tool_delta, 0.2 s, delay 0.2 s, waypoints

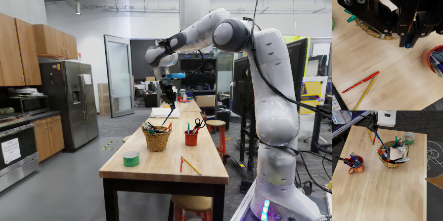R 38 158 958, 30 93 -20, 59 -1 81, 10. Camera 419, 0 18 98, 100 1 0

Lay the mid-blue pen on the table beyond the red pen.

R481497501501499499490
